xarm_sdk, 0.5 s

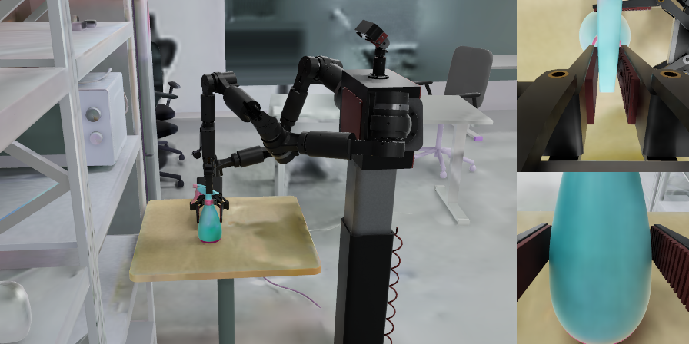R 498 1 78, 4 95 -29, 100 -4 0, 71. L 494 -5 195, 1 0 -100, -6 -100 0, 15. Camera 519 1774 898, -10 -93 -34, -99 11 0
right.set_servo_cartesian([497.5, 1.4, 78.2, 179.6, -72.9, 88.1])
right.set_gripper_position(709)
left.set_servo_cartesian([493.9, -5.4, 194.8, 179.8, -0.7, -3.2])
left.set_gripper_position(145)

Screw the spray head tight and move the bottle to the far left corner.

right.set_servo_cartesian([497.1, 1.5, 78.8, 179.3, -72.9, 88.4])
right.set_gripper_position(656)
left.set_servo_cartesian([494.0, -4.8, 192.1, 180.1, -0.6, -36.6])
left.set_gripper_position(114)
